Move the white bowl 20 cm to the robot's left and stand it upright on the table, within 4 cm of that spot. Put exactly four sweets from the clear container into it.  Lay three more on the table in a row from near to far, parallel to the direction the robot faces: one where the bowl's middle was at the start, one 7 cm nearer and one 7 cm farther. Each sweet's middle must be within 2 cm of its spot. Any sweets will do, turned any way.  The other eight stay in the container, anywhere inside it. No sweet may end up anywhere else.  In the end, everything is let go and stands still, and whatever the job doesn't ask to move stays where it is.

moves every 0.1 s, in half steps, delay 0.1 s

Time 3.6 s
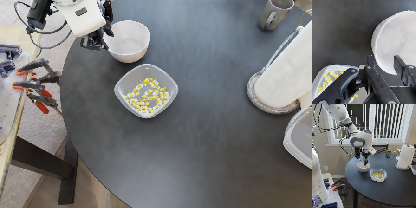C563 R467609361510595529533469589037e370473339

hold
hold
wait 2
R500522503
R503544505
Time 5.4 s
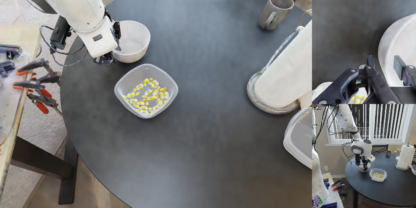C563 R469628365510595529533469589037e389480345

R507518508
R505518507
R505512504
R504508501
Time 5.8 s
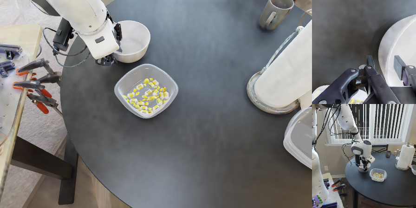C563 R469631366510595529533470589037e391481346

R504502501
hold
hold
hold
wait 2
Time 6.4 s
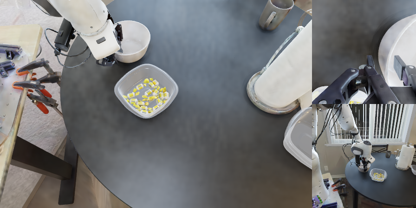C563 R470632366510595529533470589037e392481346

hold
hold
hold
hold
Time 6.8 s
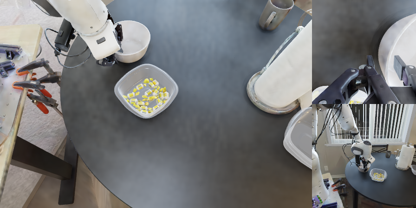C563 R470632366511595529533469589037e392481346

hold
hold
R500500500500500500464
R500500500500500500464
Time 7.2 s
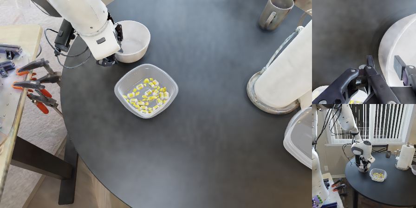C563 R470632366511595529533469589035e392481346

R500500500500500500467
R500500500500500500477
R498500499500500500486
R497502497500502500491
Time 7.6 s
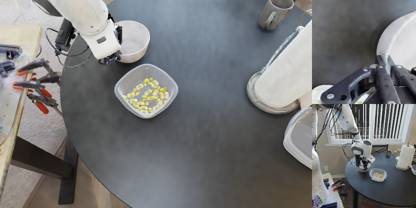C563 R470631367511595529533469589009e392481346

R497502497500502500491
R495502496500500500491
R495502496
R497502497
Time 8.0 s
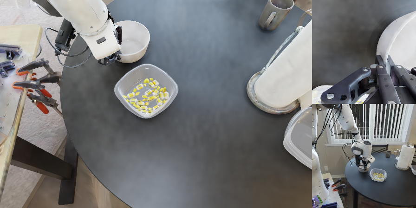C563 R470631367511595529533469589009e392481346

R497502497
R497502497
R495482506
R494460513
R491454539
R490448564
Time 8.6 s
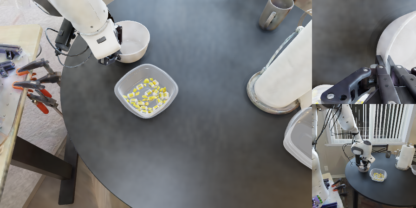C563 R471631367511595529533469589009e392481346

R485454588
R485460604
R487464605
R493466605
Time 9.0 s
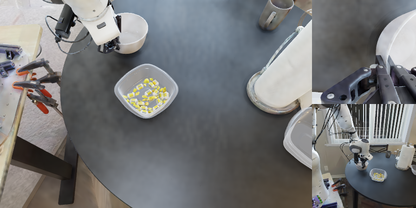C563 R469629377510595529532470590009e390480348

R498468601
R502470602
R507472603
R508476604
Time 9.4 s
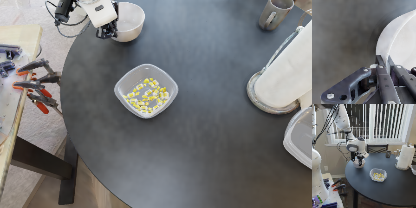C563 R466628390509595529532470590009e389481352

R511480604
R512484603
R513486580
R515490574
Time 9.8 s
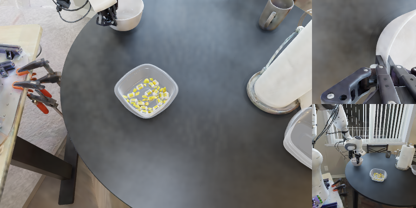C563 R465627403510595529532470590009e389481355

R514492565
R516492559
R516496554
R515500548
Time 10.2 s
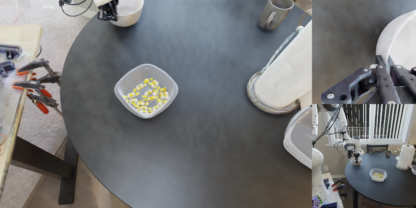C563 R464628410509595529532470590009e390483358

R516500544
R514498540
R515498535
R512502530
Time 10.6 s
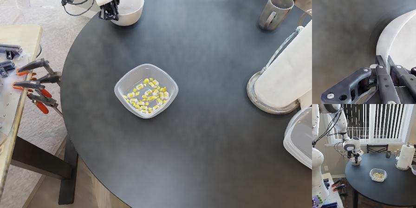C563 R465630412510595528532470590009e392485360

R510508526
R508510525
R507510523
R507508523
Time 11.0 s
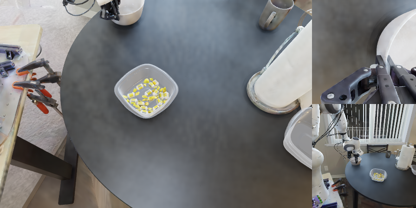C563 R465631413511595528532470590009e393485361

R505506522
R504506521
R504506521
R504506521
R503506518
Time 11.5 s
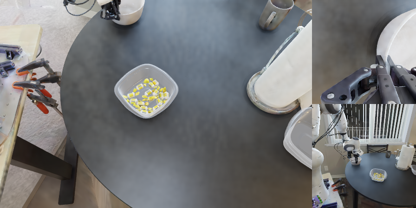C563 R466631414511595528532469590008e393485361

R503506515
R503506513
R501506511
R501506508
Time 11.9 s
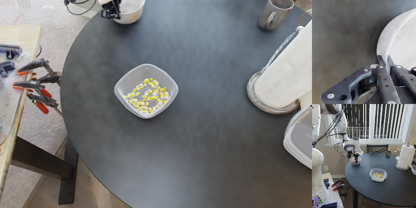C563 R466631415511595529532469589008e394486361

R499506504
R499506502
R497506500
R497506500
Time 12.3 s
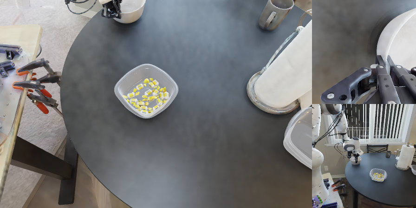C563 R467631416512595529533469589008e394486362

R496504499499500502517
R496502499499500502517
R493482492499500502517
R494458488499500502507
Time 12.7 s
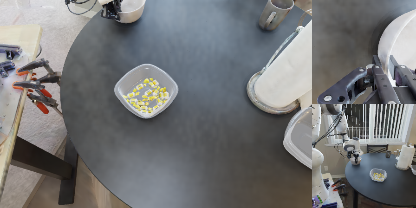C563 R466632416511595529534469589022e394486362

R497426472498498499500
R496402458498494499500
R496396435498484499500
R491400416497476497500
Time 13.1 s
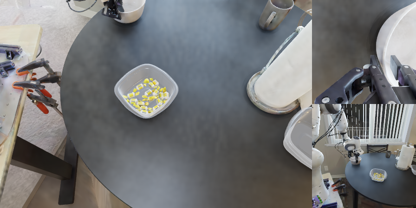C563 R468628415511595529533469589026e392485360

R492420398494466498500
R494436390493458497500
R499454386493454497500
R504464387493452497500
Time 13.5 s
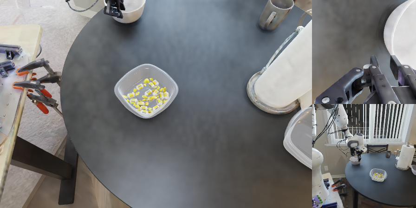C563 R472620404509595528521470593026e388481354

R504470390493450497500
R507472393492450494500
R510472398494450495500
R515470402494450495500
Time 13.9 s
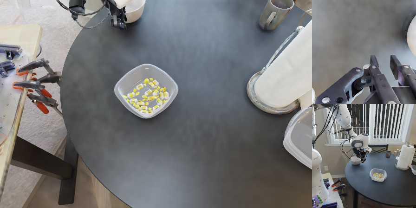C563 R475620389506596526500474596026e388480350

R518470401494450495500
R521470401494450495500
R521474401494450495500
R522476402494450495500
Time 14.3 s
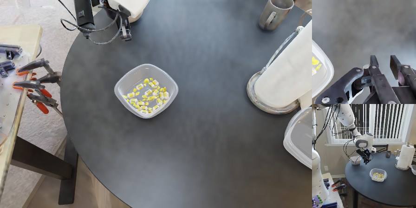C563 R479619376503597524478477595026e389480346

R522480402493450497500
R525484402493450497500
R525484402493450497500
R525484402493450497500
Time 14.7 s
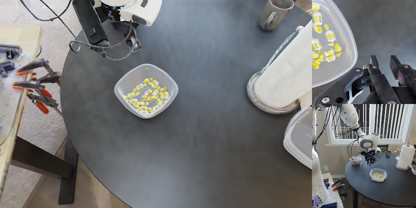C563 R483618363501598522458481589026e392481343

R515484427494462498500
R513484433496466499500
R511482439496470499500
R509480441496470499500
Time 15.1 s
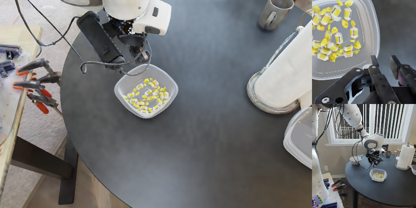C563 R487618353500598520443484581026e395482341

R507480447496476499500
R505480453497482500500
R501480457496486502500
R500480462496488502500
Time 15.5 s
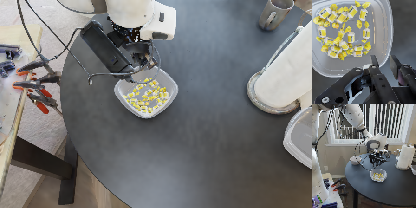C563 R490619348500598519436485576026e396483339

R499480463496488502500
R498478465497488500500
R496478463499490502500
R497478462499490502500
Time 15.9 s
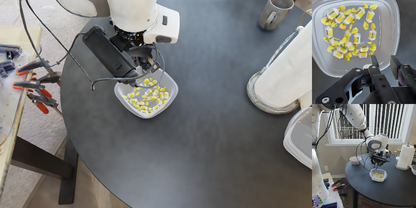C563 R491619345499598518434486574026e397483339

R495478468499492502500
R493478474499492502500
R492478481497492503500
R491478482497492503500
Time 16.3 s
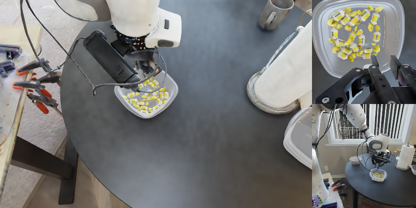C563 R492619342499598518434486574026e398484338

R491478482499492502500
R490478484499494502500
R491478485
R490480490
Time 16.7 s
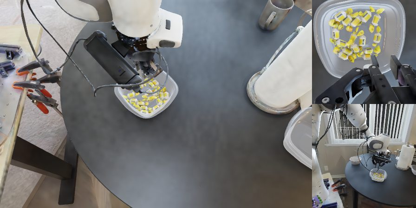C563 R492618341498598518432486572026e398484338

R493482497
R492488501
R493494502
R493500502
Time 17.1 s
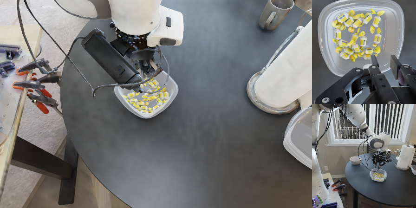C563 R492616340498598517432486571026e397483338

R492504501
R493506502
R496504502
hold
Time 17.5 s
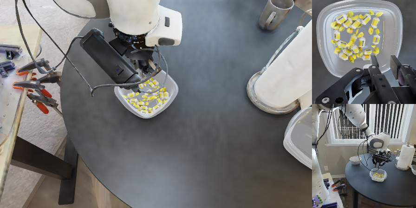C563 R491616340497598518432485571026e396483338

hold
hold
hold
hold
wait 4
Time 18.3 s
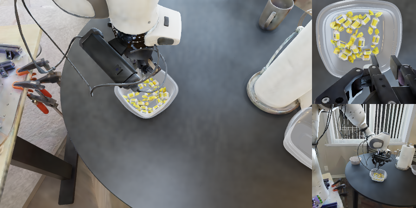C563 R491616340498598517431486571026e396483338

hold
R502522504497502503500
R502540507496504505500
R504564511492508507500
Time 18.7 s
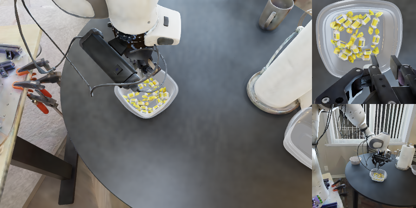C563 R490616340498598517431486571026e397483338

R508582512490510510500
R508592512487512513500
R510594510489512514500
R516572505491510511500
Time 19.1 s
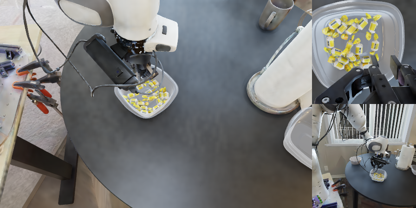C563 R488625343494599514434486574026e401486340

R520564501495508506500
R521556496495506503500
R520550498496504502500
R517544501
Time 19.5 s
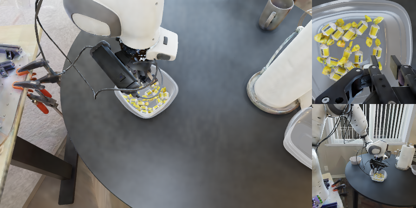C563 R488634343492599511436486576026e406490341

R517540504
R517534504
R517530504
R517528504
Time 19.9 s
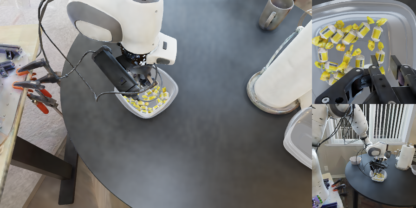C563 R488638343492599510436487576026e408492342

R515526504
R515526504
R512526504
R512528504
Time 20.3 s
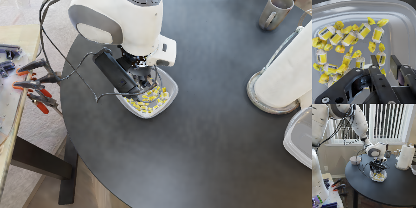C563 R488639343492599510436487576026e409493342

R509528505
R510524503
R510520503
R512516504
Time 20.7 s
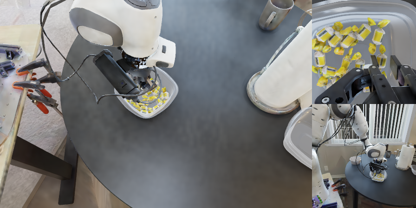C563 R487641343492599509436487576026e410493342

R512514504
R512512504
R512510502
R509506502
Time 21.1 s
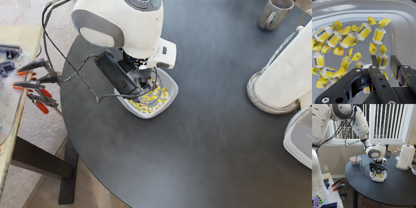C563 R488643344492599510437487576026e411494342

R506502499
hold
hold
R497496500
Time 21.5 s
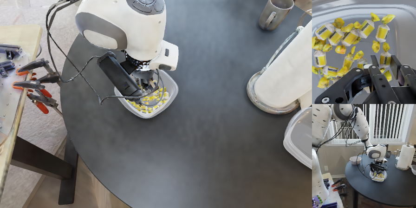C563 R489644344492599510438487577026e413496342

R496498502
R494498501
R494498501
R494498501
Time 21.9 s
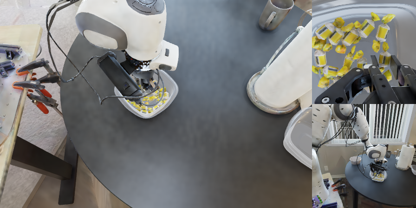C563 R489644344492599510438487577026e413496342

R494498501
R494498501
R494498501
R494498501
R494498501
R496498499
R496498499
R497496500
R497496500
hold
R498496499500500500475
R498496499500500500475
R498496499500500500478
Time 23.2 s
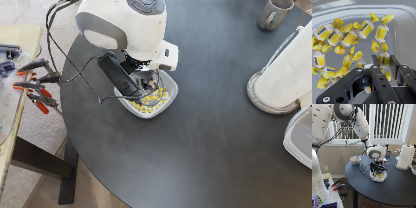C563 R489644344491599510438486577019e412495342

R498498499500500500486
R498498499500500500486
R498500499500500500486
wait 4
R503480497
R504462495
R506428492
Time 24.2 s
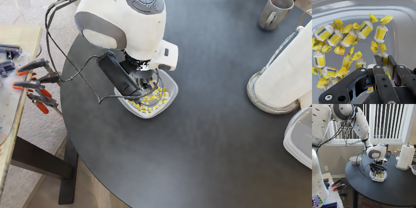C563 R489643344491599511438486577015e411494342

R510402488
R511384483
R511376480
R508392481
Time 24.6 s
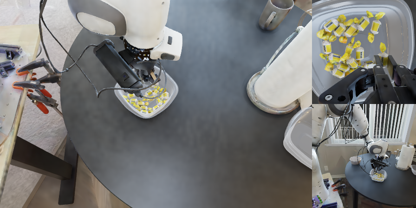C563 R490630343491599513437485577015e406489341

R508410483
R507448485
R507476488493502502490
R506498489493502502490
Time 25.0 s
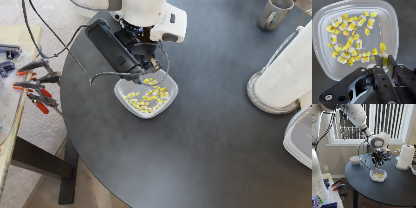C563 R491616342492599513437485576015e398484339

R508506491493500502490
R508506491494500501490
R509506489494500501490
R509506492
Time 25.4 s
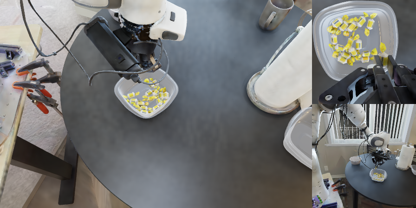C563 R491615342492599512437485577015e398484339

R509506495
R510506498
R510506500
R508504499
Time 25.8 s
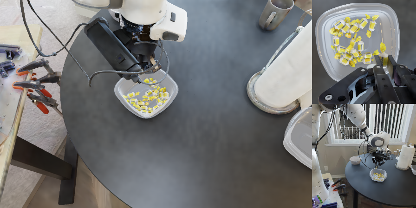C563 R491616341491599511438486577015e398484339

R507502501
hold
hold
hold
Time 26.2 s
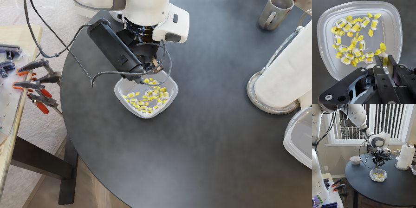C563 R492616341491599511438486577015e399484339

hold
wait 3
R492500522
R488500547
R482500570
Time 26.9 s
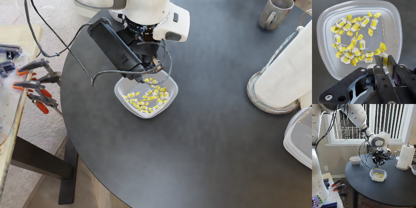C563 R492616342491599510438487577015e399485340

R478498588
R474498592498500499490
R470498591
R471496587497500495490
